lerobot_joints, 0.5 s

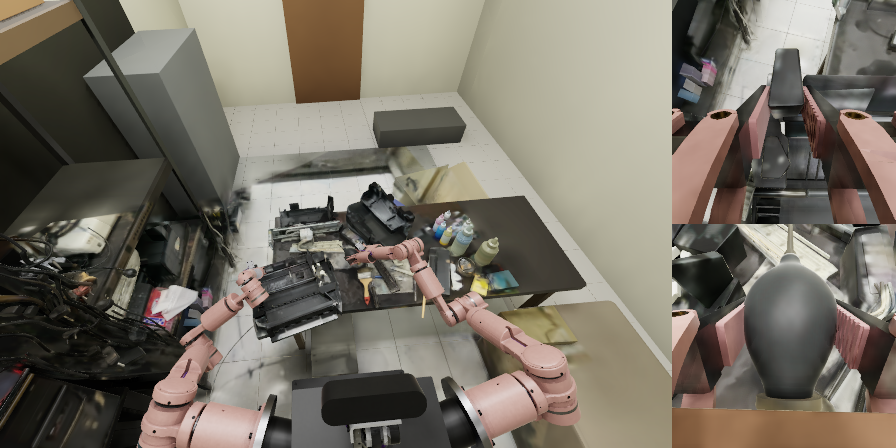R joints -43 93 85 -65 25 69 -20, 615 -47 106, 51 45 -74, 67 -75 0, 49. L joints -120 -76 129 -109 -3 104 -70, 563 370 104, 55 15 -82, 27 -96 1, 23. Camera -70 49 1150, 64 -3 -77, -8 -100 -2
{"right_j1.pos": -42.7, "right_j2.pos": 92.5, "right_j3.pos": 85.5, "right_j4.pos": -65.3, "right_j5.pos": 24.5, "right_j6.pos": 69.0, "right_j7.pos": -19.5, "right_grip.pos": 61, "left_j1.pos": -120.2, "left_j2.pos": -76.1, "left_j3.pos": 128.9, "left_j4.pos": -108.9, "left_j5.pos": -3.1, "left_j6.pos": 103.6, "left_j7.pos": -69.6, "left_grip.pos": 29}

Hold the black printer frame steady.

{"right_j1.pos": -38.5, "right_j2.pos": 100.7, "right_j3.pos": 80.7, "right_j4.pos": -69.7, "right_j5.pos": 19.6, "right_j6.pos": 73.9, "right_j7.pos": -12.4, "right_grip.pos": 54, "left_j1.pos": -120.2, "left_j2.pos": -76.1, "left_j3.pos": 128.9, "left_j4.pos": -108.9, "left_j5.pos": -3.1, "left_j6.pos": 103.6, "left_j7.pos": -69.6, "left_grip.pos": 22}
